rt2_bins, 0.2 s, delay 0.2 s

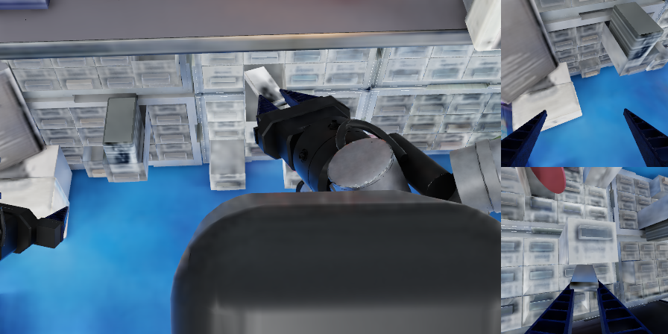R 522 -34 290, 82 30 -48, -33 94 2, 29. L 432 317 182, 76 -23 -61, -27 -96 2, 103. Camera -24 21 944, 55 -2 -83, -4 -100 0

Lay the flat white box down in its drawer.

0 127 130 128 122 138 100 211 128 128 128 128 128 128 0
